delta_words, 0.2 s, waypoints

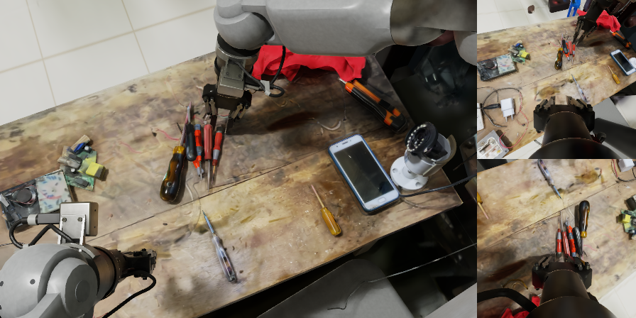R -37 924 468, -16 97 -17, -98 -14 11, 21. L -153 820 184, 18 93 33, 98 -18 -2, 29. Camera 941, 0 92 40, 100 0 0

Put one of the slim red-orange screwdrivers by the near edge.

R left 1 down 1 near 1 tipaway 0 close 21 L right 0 tipaway 0 open 1
